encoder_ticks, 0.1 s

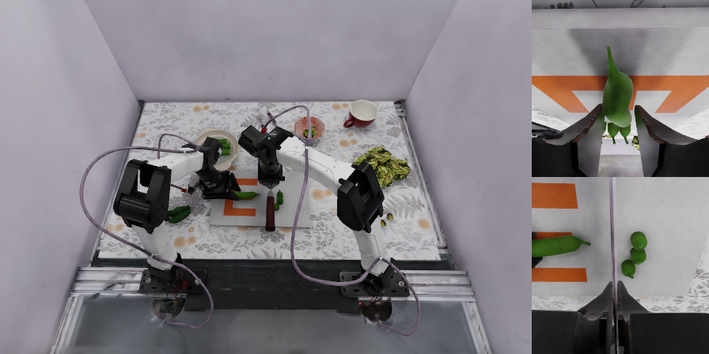R joints 49 118 107 -68 13 48, 286 8 115, 31 -1 -95, 0 -100 1, 2. L joints -17 103 63 -47 16 -106, 291 132 34, -3 -28 -96, 100 -3 -2, 31. Camera -198 2 934, 53 2 -85, 2 -100 -2
2606,3394,3267,1279,2201,2595,2,1849,3219,2764,1515,2229,843,31

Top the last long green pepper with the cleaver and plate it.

2606,3394,3267,1279,2201,2595,0,1853,3218,2761,1517,2232,847,32
